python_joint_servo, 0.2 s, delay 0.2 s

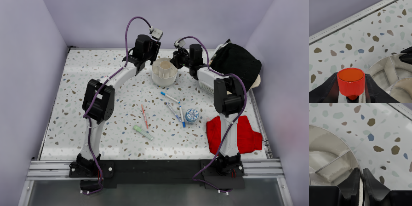R joints 14 130 93 15 -26 -12, 586 -91 95, 70 62 -36, 67 -75 2, 6. L joints -27 128 107 0 1 4, 577 9 180, 83 -44 -35, -49 -87 -6, 26. Camera -149 42 945, 47 -3 -88, -1 -100 3
right.servo_j([0.245, 2.277, 1.622, 0.253, -0.449, -0.207])
right.gripper.move(0.006)
left.servo_j([-0.472, 2.233, 1.873, 0.001, 0.014, 0.076])
left.gripper.move(0.026)

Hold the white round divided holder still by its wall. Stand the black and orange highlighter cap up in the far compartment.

right.servo_j([0.256, 2.280, 1.618, 0.267, -0.470, -0.202])
right.gripper.move(0.000)
left.servo_j([-0.484, 2.216, 1.875, 0.068, 0.040, 0.055])
left.gripper.move(0.000)
